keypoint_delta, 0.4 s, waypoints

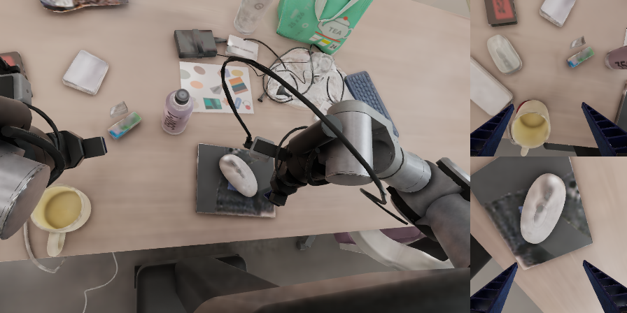R 299 605 125, -4 100 0, 40 1 91, 98. L -147 530 129, 0 93 36, 96 -10 27, 103. Camera 702, 30 92 26, 95 -31 0

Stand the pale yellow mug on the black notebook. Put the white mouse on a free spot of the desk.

R426494510472501532544499468 L489516452488528442510502386
